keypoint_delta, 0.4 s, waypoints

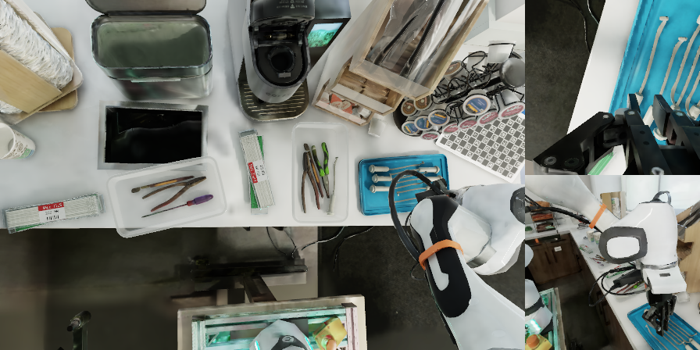R 605 789 -26, 21 98 -2, -28 8 96, 21. Camera 891, 16 98 6, 99 -16 0

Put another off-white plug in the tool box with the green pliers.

R556529511500500497518495510
